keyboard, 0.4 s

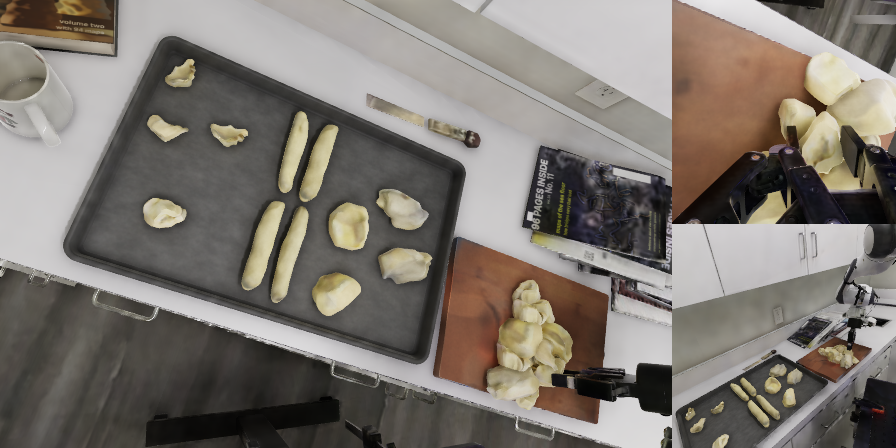R 642 651 -104, -52 85 3, -85 -52 -9, 37. Camera 724, 31 93 21, 95 -32 0

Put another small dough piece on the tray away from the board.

> d2 r4 x37
